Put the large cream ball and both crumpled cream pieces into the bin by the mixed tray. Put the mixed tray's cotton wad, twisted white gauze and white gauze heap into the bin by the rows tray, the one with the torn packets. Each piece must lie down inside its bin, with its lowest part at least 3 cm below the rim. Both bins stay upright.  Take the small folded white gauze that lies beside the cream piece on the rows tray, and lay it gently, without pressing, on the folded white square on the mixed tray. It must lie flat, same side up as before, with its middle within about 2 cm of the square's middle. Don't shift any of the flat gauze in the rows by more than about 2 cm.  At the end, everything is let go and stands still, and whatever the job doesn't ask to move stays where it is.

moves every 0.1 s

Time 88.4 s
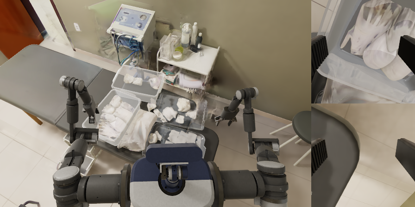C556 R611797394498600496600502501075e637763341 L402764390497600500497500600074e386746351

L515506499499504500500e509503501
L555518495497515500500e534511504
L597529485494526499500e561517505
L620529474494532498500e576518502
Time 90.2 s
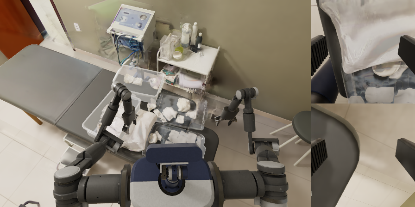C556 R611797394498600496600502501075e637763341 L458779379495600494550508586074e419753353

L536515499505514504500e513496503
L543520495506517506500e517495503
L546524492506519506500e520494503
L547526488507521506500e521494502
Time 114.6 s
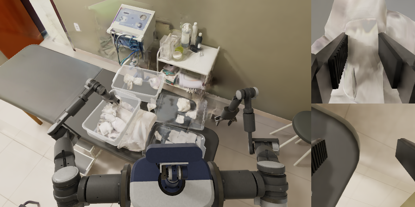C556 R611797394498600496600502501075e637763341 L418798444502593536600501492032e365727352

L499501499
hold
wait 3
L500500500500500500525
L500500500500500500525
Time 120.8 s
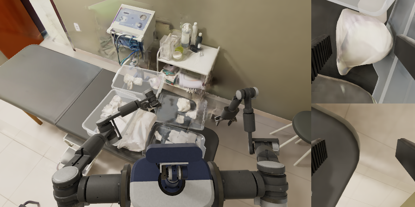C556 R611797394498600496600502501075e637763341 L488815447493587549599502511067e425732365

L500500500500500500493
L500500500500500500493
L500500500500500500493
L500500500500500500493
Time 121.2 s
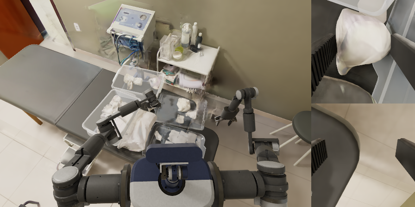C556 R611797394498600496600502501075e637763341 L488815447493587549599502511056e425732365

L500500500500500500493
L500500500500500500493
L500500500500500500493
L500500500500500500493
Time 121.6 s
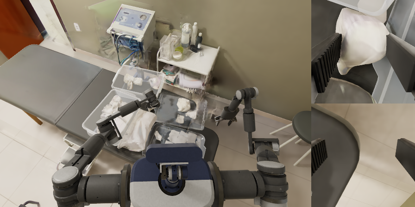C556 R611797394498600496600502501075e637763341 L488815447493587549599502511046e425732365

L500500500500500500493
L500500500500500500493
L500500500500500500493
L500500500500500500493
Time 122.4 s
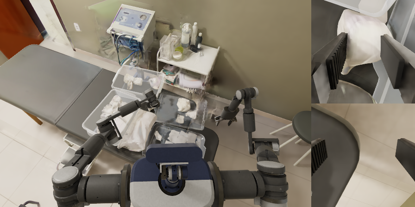C556 R611797394498600496600502501075e637763341 L488815447492587550599502511034e425731365

L500500500500500500495
L501485499500500500507
L503470499
L510458490500502500500
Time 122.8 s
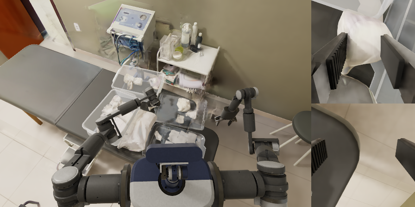C556 R611797394498600496600502501075e637763341 L489807445493587549599502511034e425729366

L516454478
L518451477501505499500
L518452478500508499500
L511449492500509499500
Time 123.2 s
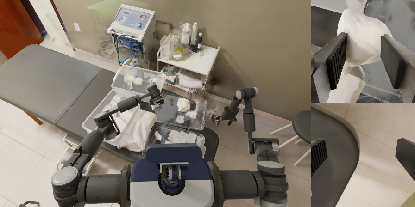C556 R611797394498600496600502501075e637763341 L497788436498588548600501502034e424722368

L504446507500508499500e494482505
L492453526500507498500e492484504
L488461537500507498500
L490479525500503499500
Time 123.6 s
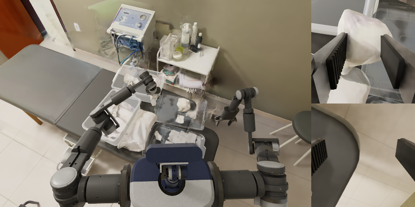C556 R611797394498600496600502501075e637763341 L494770445504588548600500491034e421715370

L496493508
hold
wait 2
L495502513501502501500e499496501
L484505544504506504500e495487503
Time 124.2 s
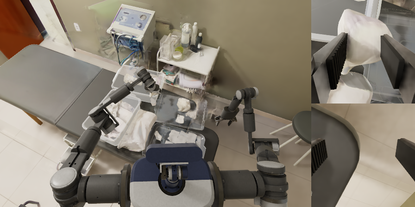C556 R611797394498600496600502501075e637763341 L493770451506587549599501487034e420712370

L470504566507507505500e493479504
L468501556506504504500e493482503
L483499525502501502500e497492501
L495500504
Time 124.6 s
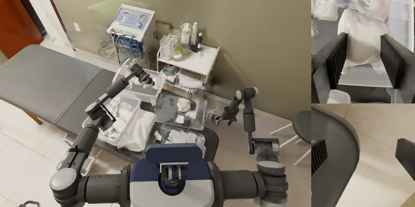C556 R611797394498600496600502501075e637763341 L482771469504584554598507482034e418707371

hold
hold
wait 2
L498503506e500502500
L493513519502499498500e500507499
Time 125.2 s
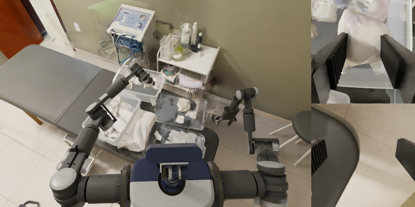C556 R611797394498600496600502501075e637763341 L483772471505584554598506481034e418708371

L484528532503498496500e499514498
L473543538503497496500e500519497
L465555537502496497500e502522496
L462561530502497499500e504522495
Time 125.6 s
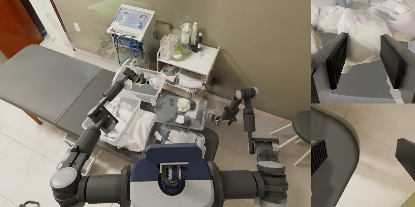C556 R611797394498600496600502501075e637763341 L470789487507580560599503485034e418715370

L461563518e502521495
L469554508500499500500e500517496
L482535500e498511497
L491516499e499505499
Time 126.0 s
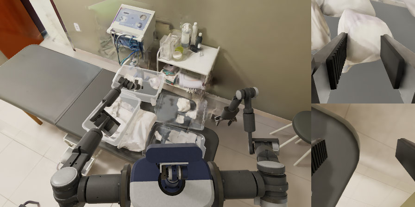C556 R611797394498600496600502501075e637763341 L459808490506580560599503486034e419721368

L498504500
hold
hold
hold
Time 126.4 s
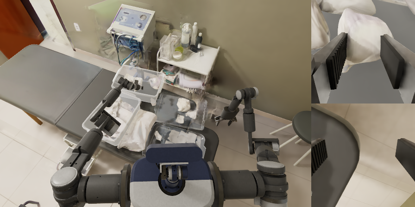C556 R611797394498600496600502501075e637763341 L459808490506580560599503486034e419721368

hold
L500500500500500500525
L500500500500500500525
L500500500500500500518
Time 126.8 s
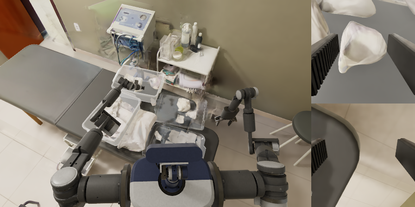C556 R611797394498600496600502501075e637763341 L459808490506580560599503486056e419721368

hold
hold
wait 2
L502481495501501500500
L504461490
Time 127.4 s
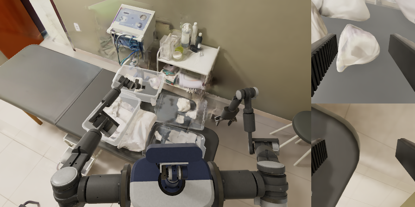C556 R611797394498600496600502501075e637763341 L461802489507579560599503485057e416722368

L515458491504505499500
L523463492505508498500e475492503
L530467492505508498507e483486504
L530467494506508499507
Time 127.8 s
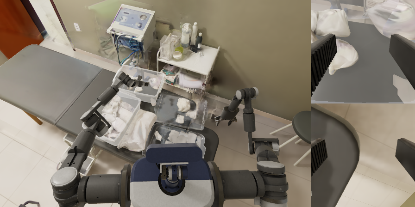C556 R611797394498600496600502501075e637763341 L471787485515575565597502476060e407721368

L535468494506508498509
L538470493505508498506
L539472493505508498507
L541472492505509498505
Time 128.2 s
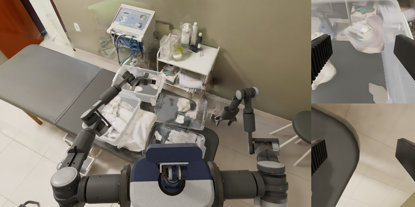C556 R611797394498600496600502501075e637763341 L487775483524569568593502464068e408719369

L541472492505509498507
L541472492505508497505
L524484495503504498500
L507496499
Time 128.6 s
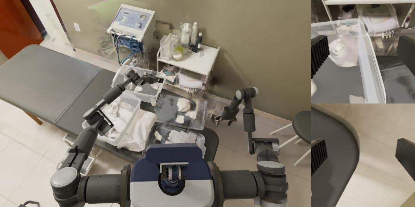C556 R611797394498600496600502501075e637763341 L501766481533564569590501456072e412718369

hold
hold
hold
L531524484498503499500e515510497
L599569442495511495500e550533488
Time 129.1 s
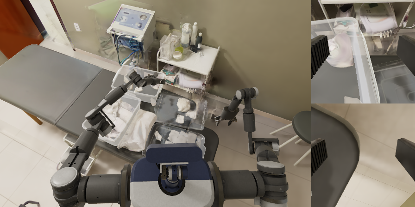C556 R611797394498600496600502501075e637763341 L511773477536564567588500453072e416720368

L583556449495510496500e540528489
L596557429494511494500e548530482
L598551426495510492500e549529479
L557530449496507496500e529517486
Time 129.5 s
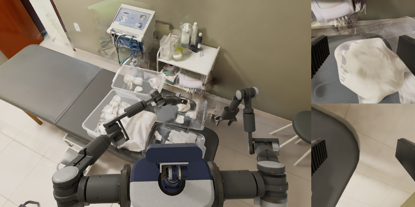C556 R611797394498600496600502501075e637763341 L550794451552564556579488440072e435732363

L515506486
L500501499
hold
hold
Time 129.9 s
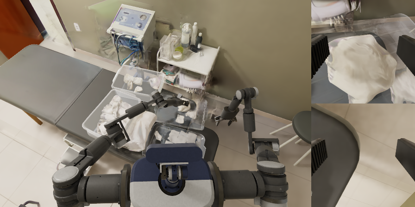C556 R611797394498600496600502501075e637763341 L551795449552564556579488440072e436733362

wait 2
L501506501
L502512501501499499500
L502515499501499498500
L502515498
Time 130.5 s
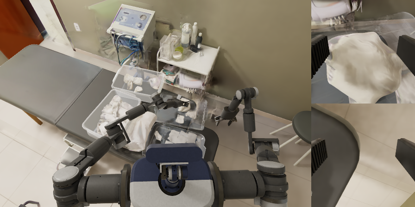C556 R611797394498600496600502501075e637763341 L551799450553563557580487441072e437735361

L501516499500499498500
L501515500
L501513499500500499500
L501512500
